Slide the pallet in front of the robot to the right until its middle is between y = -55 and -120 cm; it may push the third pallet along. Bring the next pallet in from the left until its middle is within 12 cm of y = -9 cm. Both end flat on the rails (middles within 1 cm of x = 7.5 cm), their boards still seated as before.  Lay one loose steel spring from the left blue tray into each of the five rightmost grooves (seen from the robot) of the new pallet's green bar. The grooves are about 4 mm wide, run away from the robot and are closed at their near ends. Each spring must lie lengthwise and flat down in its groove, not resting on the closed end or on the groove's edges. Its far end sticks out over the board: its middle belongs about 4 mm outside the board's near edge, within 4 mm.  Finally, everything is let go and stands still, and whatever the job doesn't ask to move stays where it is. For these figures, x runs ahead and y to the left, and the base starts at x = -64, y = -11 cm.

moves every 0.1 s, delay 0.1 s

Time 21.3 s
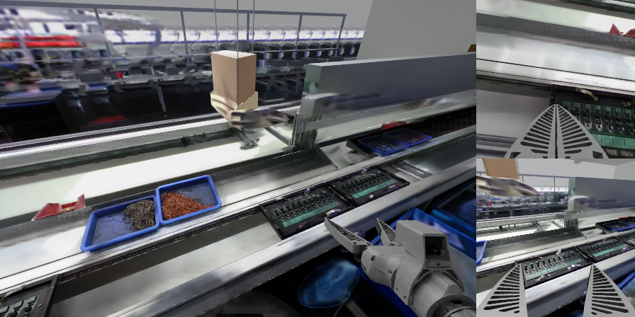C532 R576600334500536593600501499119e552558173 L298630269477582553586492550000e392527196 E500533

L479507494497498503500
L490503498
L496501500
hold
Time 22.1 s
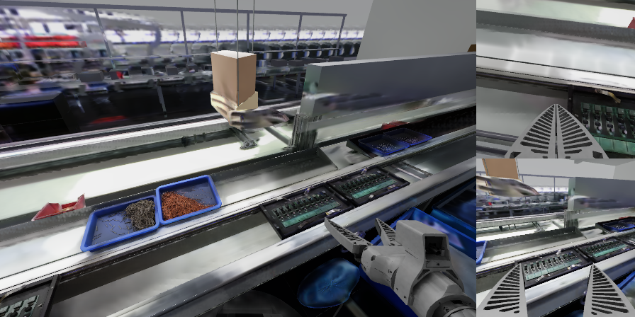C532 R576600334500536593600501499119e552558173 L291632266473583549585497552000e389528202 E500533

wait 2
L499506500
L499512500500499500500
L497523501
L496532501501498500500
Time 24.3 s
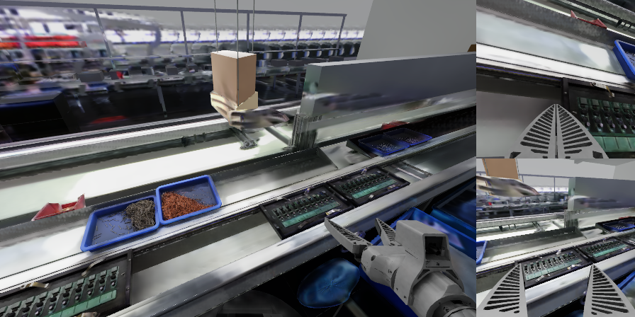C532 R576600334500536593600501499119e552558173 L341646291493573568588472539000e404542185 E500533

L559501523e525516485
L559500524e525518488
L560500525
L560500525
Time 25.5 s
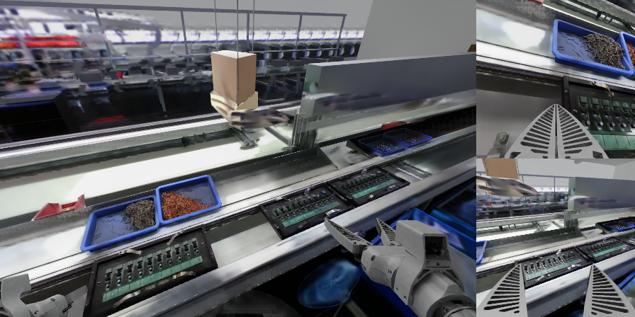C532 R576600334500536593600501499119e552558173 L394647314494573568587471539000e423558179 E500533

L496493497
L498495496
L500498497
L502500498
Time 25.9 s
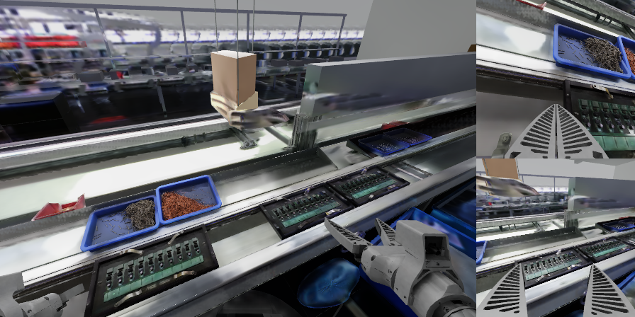C532 R576600334500536593600501499119e552558173 L392644313494573568587471539000e423558179 E500533

L503501498
L503501498
L503501498
L502501499
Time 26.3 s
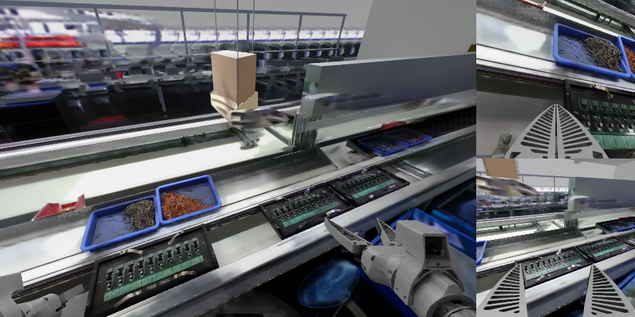C532 R576600334500536593600501499119e552558173 L392644313494573568587470539000e422557179 E500533

hold
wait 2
L499492502500500500514
L498485503500500500510
L497473513499502503509
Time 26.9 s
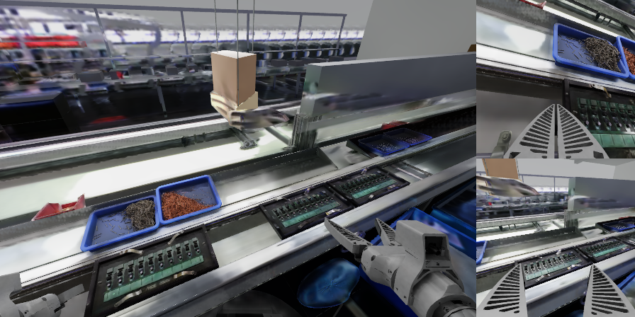C532 R576600334500536593600501499119e552558173 L393643313495573568587470539005e421557179 E500533

L497465521498504504500
L501472532496508508500
L504483537494510511500
L504487532496509509500e458491531
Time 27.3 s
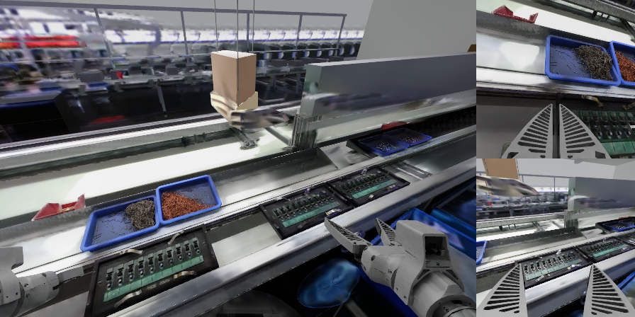C532 R576600334500536593600501499119e552558173 L392633320494577564591478535009e413558186 E500533

L502488532496509510500e455480535
L502491533494510511500
L501490529495508509500
L500488531496508510500e465474545
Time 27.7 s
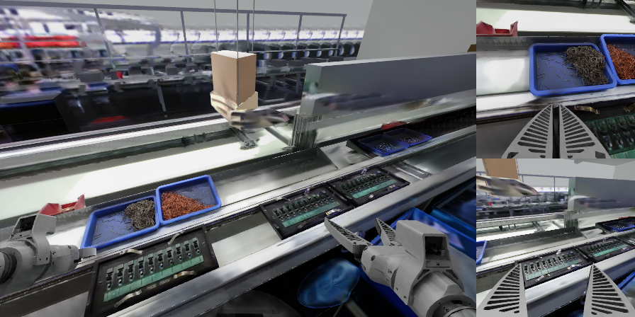C533 R574605334500536593600501499119e550564172 L392636331492580559597491524009e394559201 E500533

L502489535494510512500e463463554
L502491529495508510500
L500489531495508509500
L502488535494508509500
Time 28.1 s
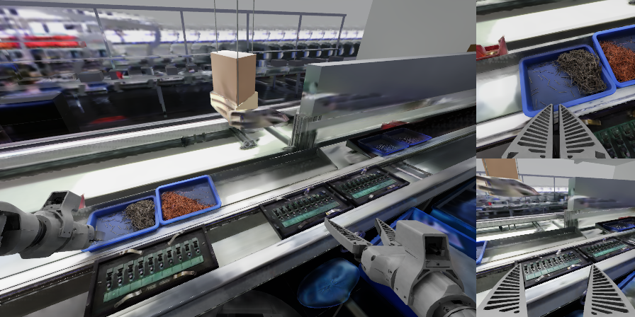C533 R574605334500536593600501499119e550564172 L394633342489584553599505513009e383548220 E500533

L500487533495507508500e487458554
L499489532493501501500e495452557
L501497529488496495500
L495495528490492494500
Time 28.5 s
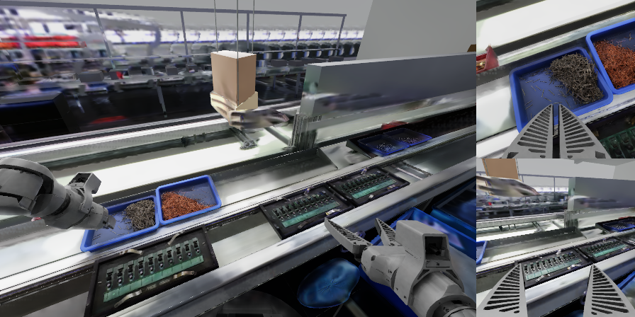C532 R576599334500536593600501499119e552558173 L399626352490590543599508507009e381528241 E500533

L494493525493491493500
L493487525496490494500
L495481528497489494500e501506530
L495478529497488494500e500510529
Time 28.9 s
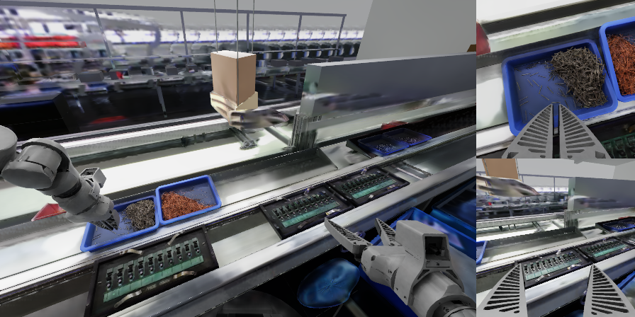C533 R574605334500536593600501499119e550564172 L396637353494596528598501517009e381528257 E500533

L496478529497487494500e501504530
L498479528498487495500e502493528
L497478526499488496500e502482524
L493477525501488498500
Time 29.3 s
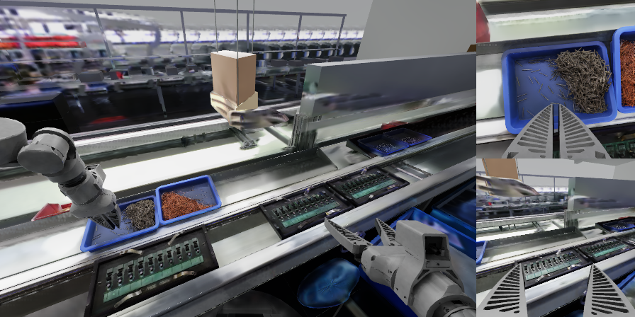C533 R574605334500536593600501499119e550564172 L396638355498598518595497530009e381529266 E500533

L491477524502489499500
L492477523502490500500
L494477523502491500500
L494477524501489499500
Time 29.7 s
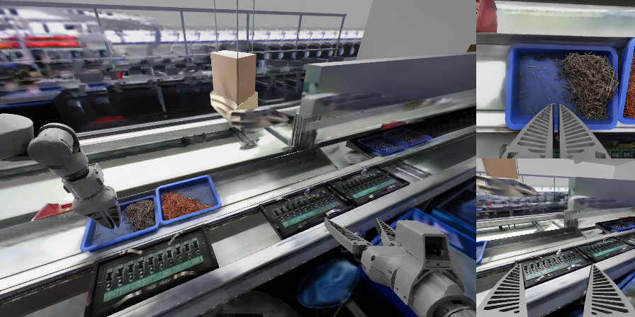C533 R574605334500536593600501499119e550564172 L395638355498599512590497543009e382522273 E500533

L495477524501488499500
L493478525500485499500
L493478526499484499500
L492481524498483499500
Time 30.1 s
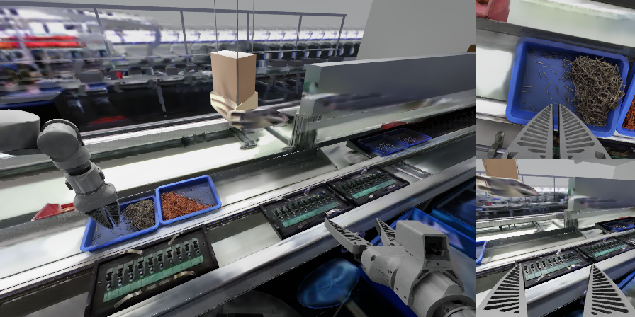C533 R574605334500536593600501499119e550564172 L394638356499600505581498558009e385515280 E500533

L493487518496483499500
L494494513498489500500
L495497511501496501500
L498503504e507494508
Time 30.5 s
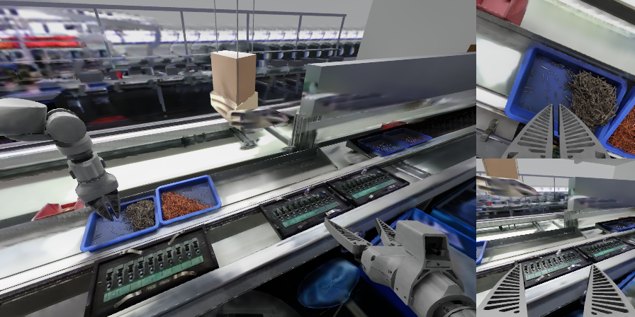C533 R574605334500536593600501499119e550564172 L392635361500600501570499572009e390508290 E500533

L498505501e507495509
L499498508501499501500
L499500505
L498502500
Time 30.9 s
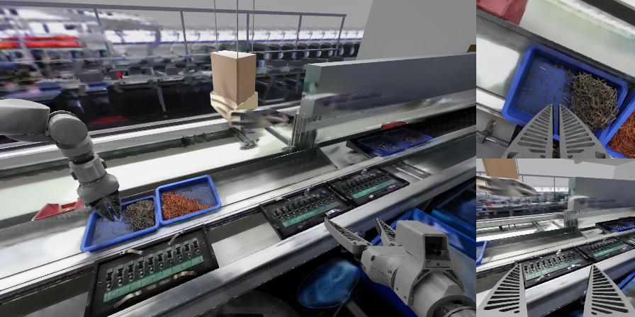C533 R574605334500536593600501499119e550564172 L392637362500600501569499573009e392507291 E500533

hold
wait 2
L497507501
L496513502
L497517502
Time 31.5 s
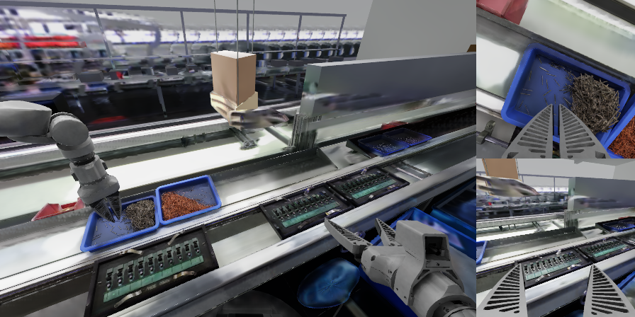C533 R574605334500536593600501499119e550564172 L392638362500600501568499573009e392508293 E500533

L497518501
L498518501
L498518500
L498514499
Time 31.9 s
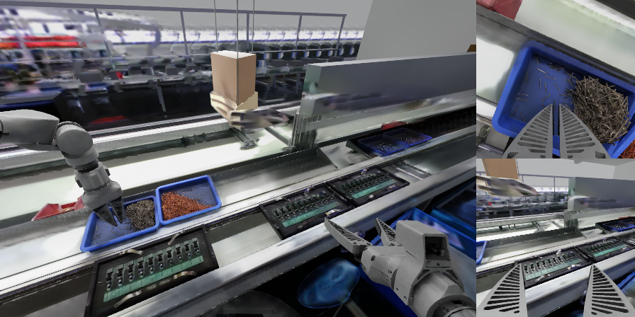C533 R574605334500536593600501499119e550564172 L391645363500600501568499573009e394511296 E500533

L498509500
L498505501
L498504501
L498503501
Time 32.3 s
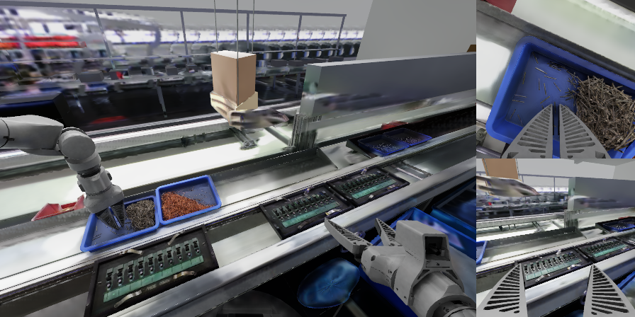C533 R574605334500536593600501499119e550564172 L391648362500600500568499573009e395512297 E500533

L498502501
L498502502
L498502502
L498502501
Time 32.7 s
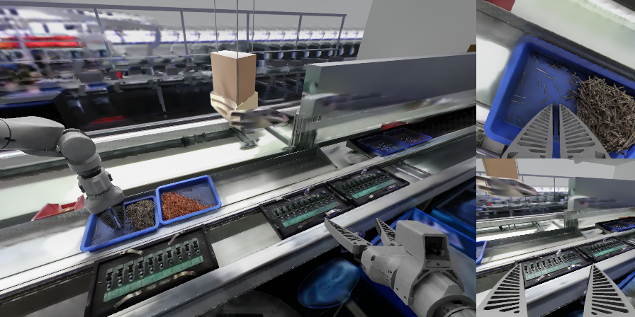C533 R574605334500536593600501499119e550564172 L391649362500600500568499573009e395513298 E500533

L498502501
L498502501
L498501501
L498501500
L498502500
L498501500
L498501500
L498501500500500500491
L498501500500500500491
hold
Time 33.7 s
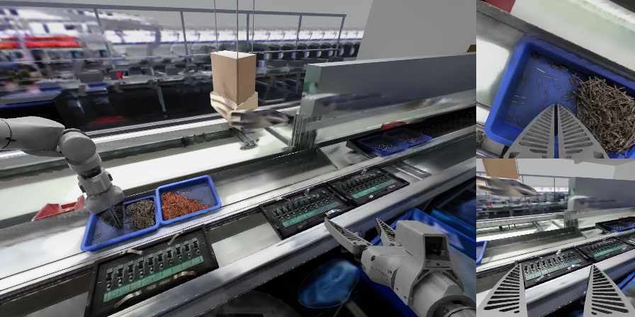C532 R576599334500536593600501499119e552558173 L393643363500600501568499573002e397507298 E500533

hold
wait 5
L500493500
L500485500
L503469500
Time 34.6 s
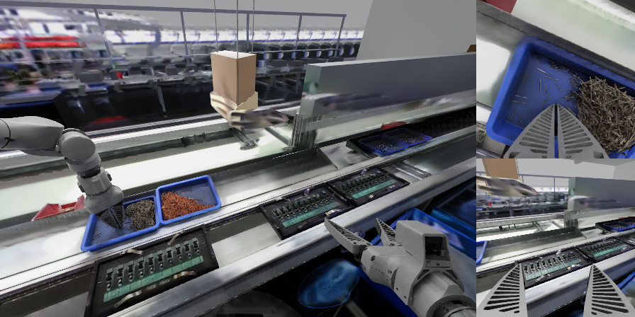C532 R576599334500536593600501499119e552558173 L393642363500600500568500573001e397506297 E500533

L507457499500501500499
L524463496501504500499
L540476491501507499499
L554488484501509499499
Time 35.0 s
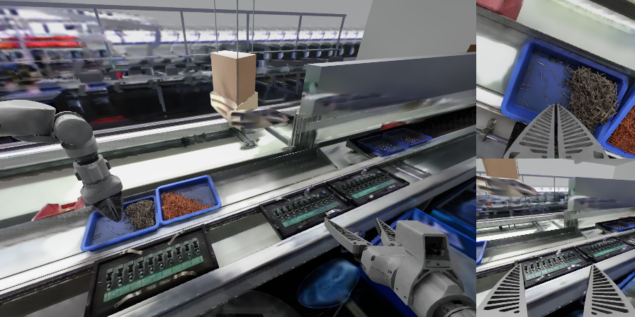C532 R576599334500536593600501499119e552558173 L399630360500600500571500570001e394501291 E500533

L561494481501511500499
L565495481501512500499e504486501
L565495482501512500499e509485508
L567494484501512500499
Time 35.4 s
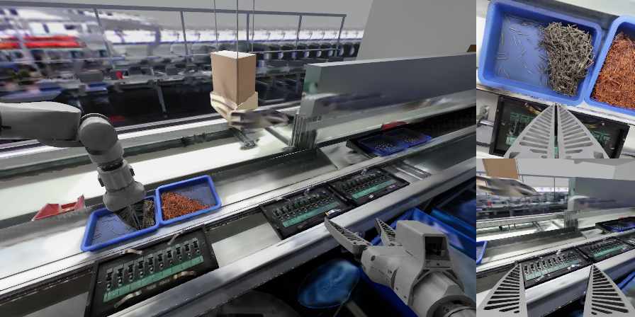C532 R576599334500536593600501499119e552558173 L423629351500600500581500559001e393497289 E500533

L567496481500512500499
L567502478500511500499
L566507475500510500499
L561517476499507500499
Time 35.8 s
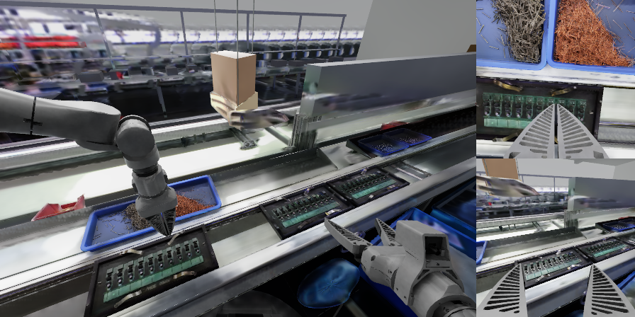C532 R576599334500536593600501499119e552558173 L450628344500600501589499545001e400493296 E500533

L556526476499503500499
L538530478
L524528483
L511521493
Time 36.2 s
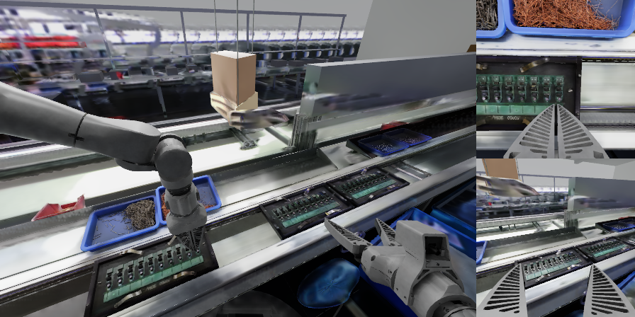C532 R576599334500536593600501499119e552558173 L468637337501600501591499541001e408497306 E500533

L504516497
L500510500
L499507500
L499504501
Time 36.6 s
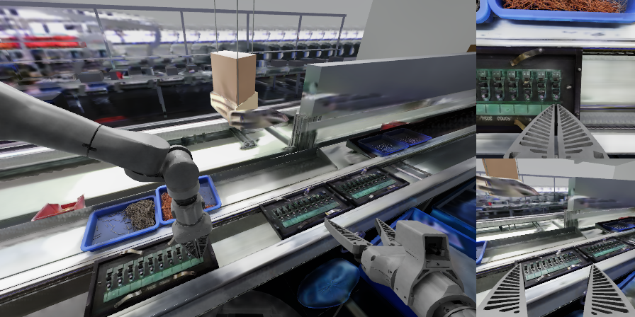C532 R576599334500536593600501499119e552558173 L471643336501600501591499541001e411500309 E500533

L499502501
hold
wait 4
L501502501
L502504501
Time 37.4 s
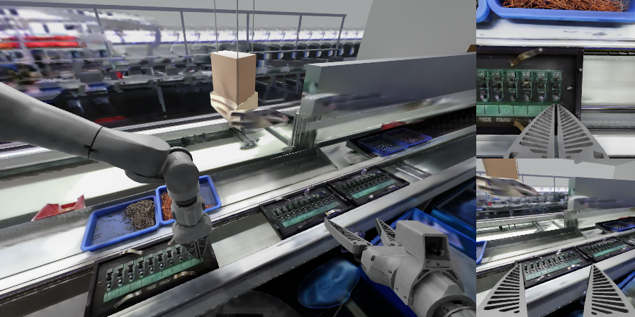C532 R576599334500536593600501499119e552558173 L470643336501600501591499541001e411501310 E500533

L502503500
hold
hold
hold
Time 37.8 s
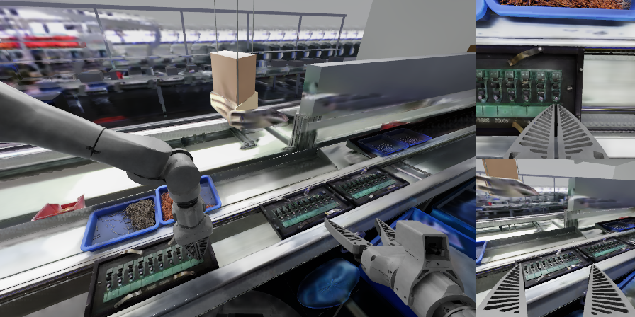C532 R576599334500536593600501499119e552558173 L471644336500600501591499541001e412501310 E500533

hold
L502500501
hold
hold
hold
hold
L500500499
L499500499
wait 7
L500500500500501500514
L500500500500501500509
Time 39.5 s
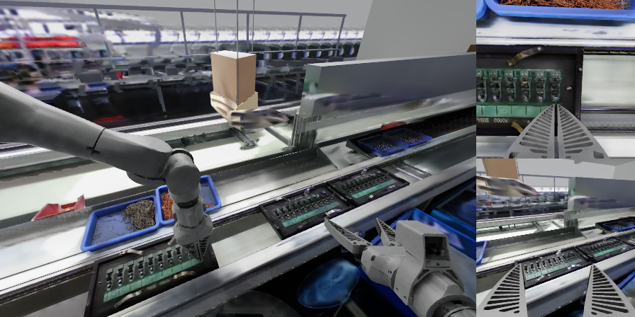C532 R576599334500536593600501499119e552558173 L471644336501600501591499541002e412502310 E500533

L500500500500500500506
hold
hold
hold
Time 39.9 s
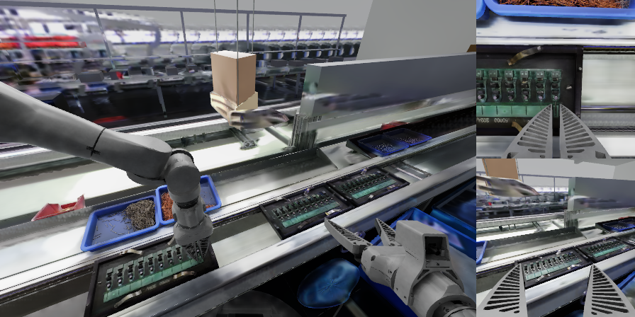C532 R576599334500536593600501499119e552558173 L471644336501600501591499541010e411501310 E500533

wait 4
L500493500
L500486501
L490480502499507501500
L482477504499514501500
L471477509500521500500
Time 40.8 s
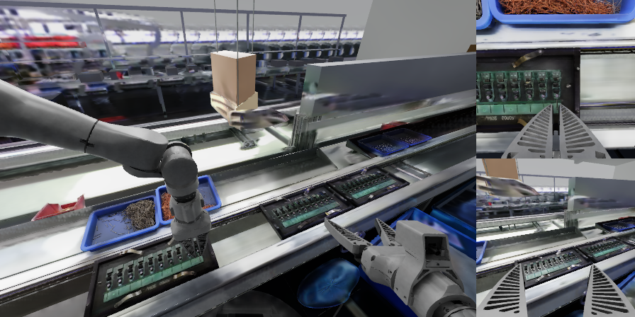C532 R576599334500536593600501499119e552558173 L469639336500600500594500535010e409498308 E500533

L465478511501525500500
L462481512501526500500
L462483512500526500500e497480487
L459489511499527500500e499484491
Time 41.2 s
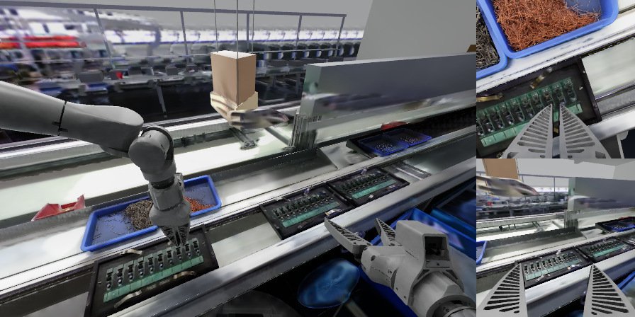C532 R576599334500536593600501499119e552558173 L455632339500600500600500501010e404493301 E500533

L458489515501529500500
L460495509500527500500
L465499505499523500500
L470501502498519501500
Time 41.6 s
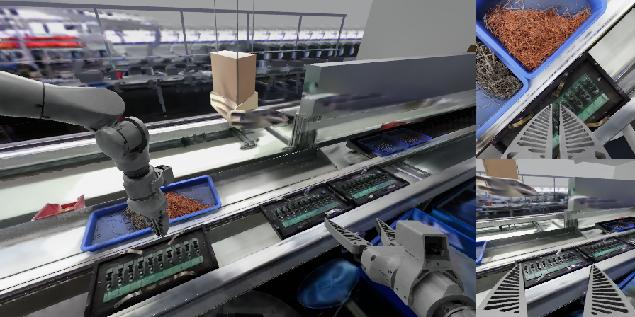C532 R576599334500536593600501499119e552558173 L440629345501600502592500462010e402491297 E500533

L474502500498516501500
L478503500498515500500
L480503499498514500500
L481502498498513500500e499495495
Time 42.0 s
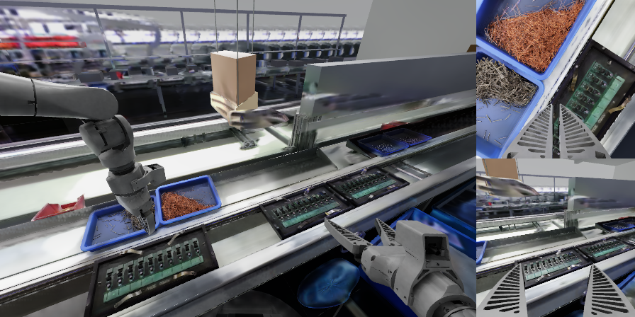C532 R576599334500536593600501499119e552558173 L430629348500600501580500440010e399493295 E500533

L482501500499513500500e501490495
L484496509501514500500
L483496509501514499500
L479497508501516499500
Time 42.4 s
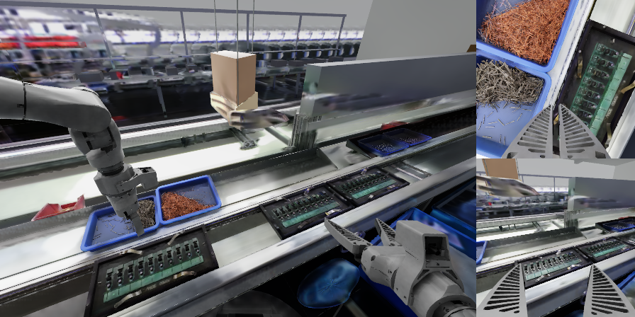C532 R576599334500536593600501499119e552558173 L421630348500600499567499426010e398491293 E500533

L477497510501518499500
L472496512501523499500
L465497514501526500500
L463502516501522500500
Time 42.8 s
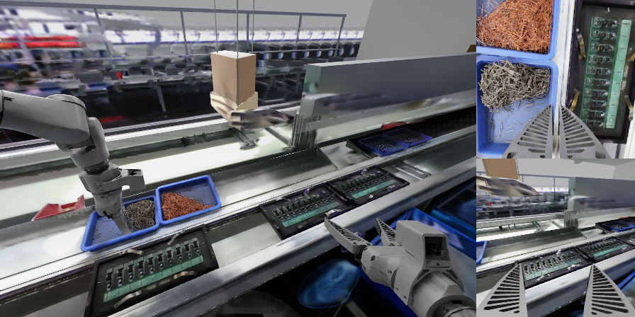C532 R576599334500536593600501499119e552558173 L410630350500600499542499409010e396490290 E500533

L462509516501518499500e490517495
L471512510501511500500e490520496
L481516498499504499500
L491509499
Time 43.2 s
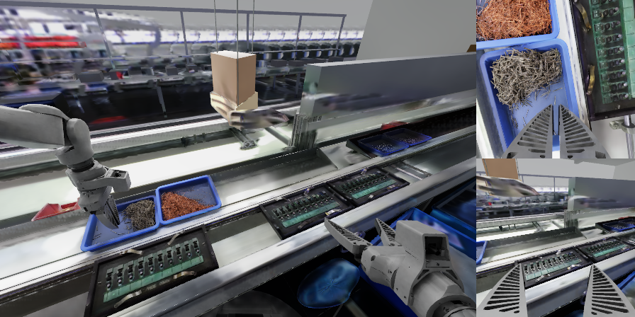C532 R576599334500536593600501499119e552558173 L397633356500600500522500402010e394494288 E500533

L496504500
hold
hold
hold
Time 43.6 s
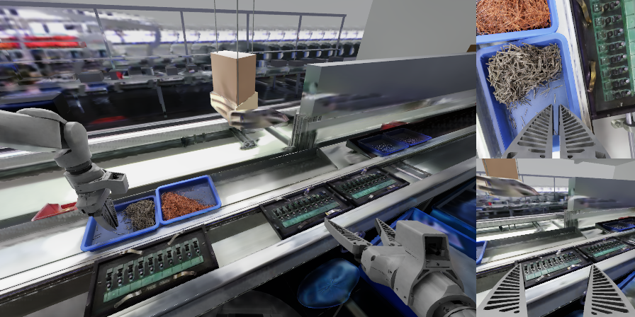C532 R576599334500536593600501499119e552558173 L396634355501600500521500402010e394495289 E500533

L502507501
L504513502
L504518502
L503519501
L502515499
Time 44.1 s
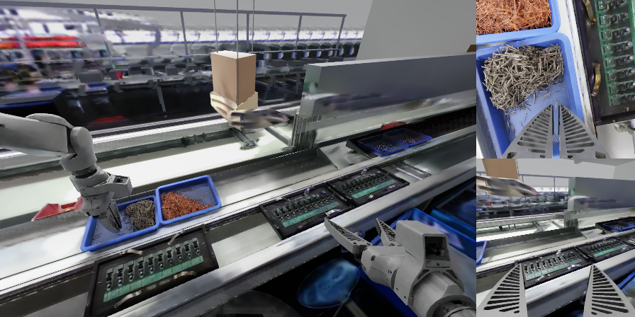C532 R576599334500536593600501499119e552558173 L397639356500600500520500402010e395497291 E500533

L501510498e498508501
L501506500e497507499
L499506497
L499505497
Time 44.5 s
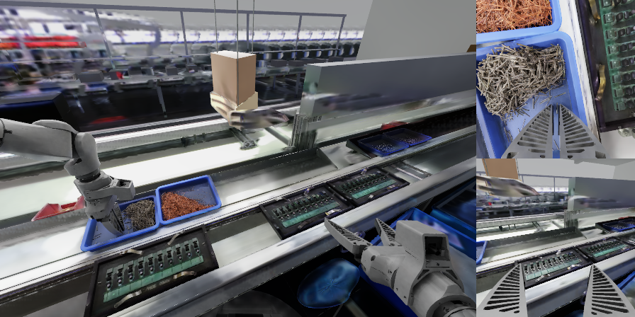C532 R576599334500536593600501499119e552558173 L398642357501600500520500402010e395499292 E500533

L498503499
L498502500
L498502501
L499502501
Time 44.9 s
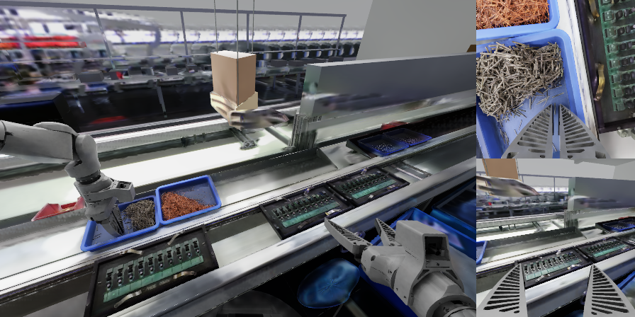C532 R576599334500536593600501499119e552558173 L398643356501600499521499402010e395500292 E500533

L499502501
L499502501
L499502501
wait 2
L499502500500500500490
L499502500500500500490
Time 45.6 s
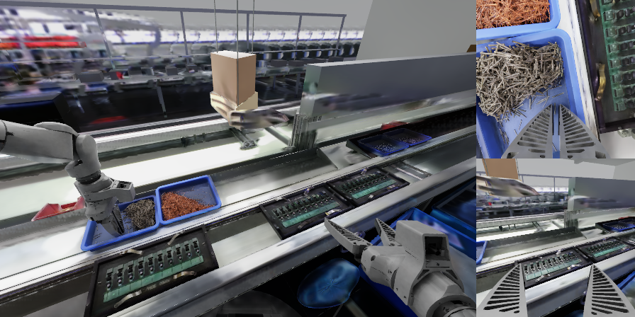C532 R576599334500536593600501499119e552558173 L398643356500600499521499402006e395500293 E500533

L500501500
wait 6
L500493500
L500486500
L501470501501499501499
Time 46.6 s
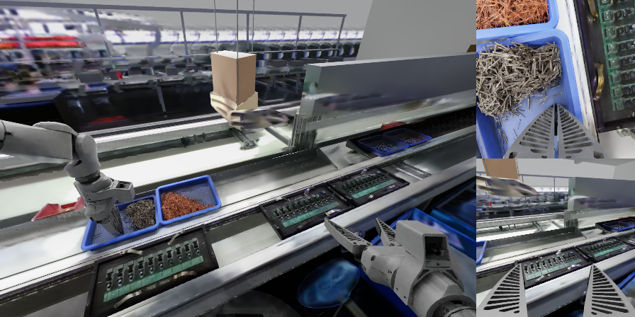C532 R576599334500536593600501499119e552558173 L398642356501600499520499402001e395499292 E500533

L502459501501497501499
L513463501501488500499
L521474499501480500499
L528488493501474500499
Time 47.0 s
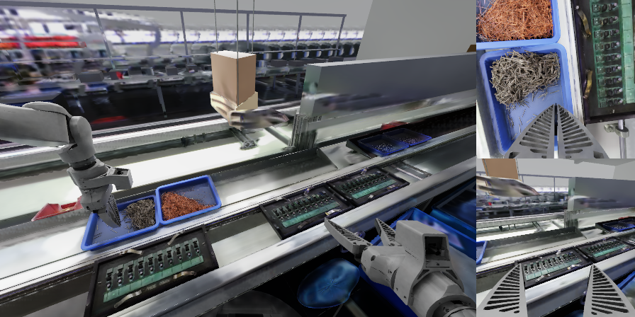C532 R576599334500536593600501499119e552558173 L401630355500600499531499405001e393494287 E500533

L529496489500471500499
L524503485498473501499
L519506484498476501499
L515506484498480501499
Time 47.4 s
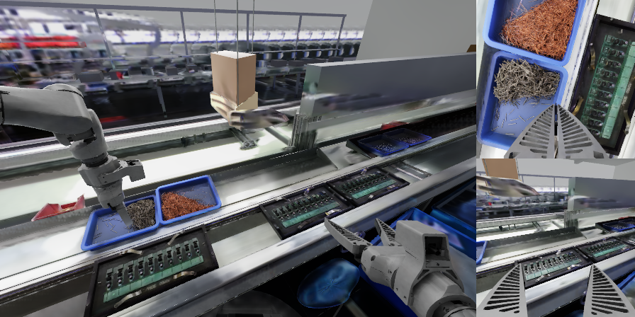C532 R576599334500536593600501499119e552558173 L414626353501600502564501424001e394494288 E500533

L512507484497483501499
L511506488498485501499e504501508
L510504490498485501499e506496508
L511498498500486501499
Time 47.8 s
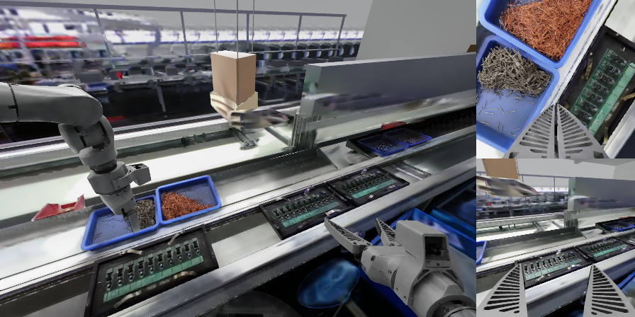C532 R576599334500536593600501499119e552558173 L420628348501600499581499442001e394496290 E500533

L511498500501486501499
L513500498501484500499
L514500497501483500499e506490504
L517498499501480501499e507488504
